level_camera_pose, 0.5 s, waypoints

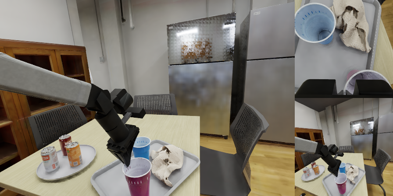R -96 313 417, 32 89 32, 80 -7 -60, 4. Camera 452, -2 23 97, 100 8 0
R476578354532589532580493440004

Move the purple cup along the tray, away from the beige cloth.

R473579352532588534581494441002
